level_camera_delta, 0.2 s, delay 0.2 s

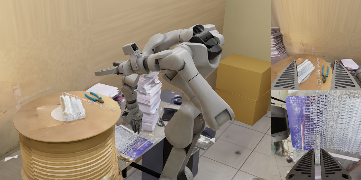R 11 1191 1906, 14 97 17, -83 2 56, 18. L -135 617 1527, -77 33 55, 57 -2 82, 119. Camera 1255, 0 43 90, 100 0 0

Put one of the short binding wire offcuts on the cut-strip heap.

R469524489503504501496
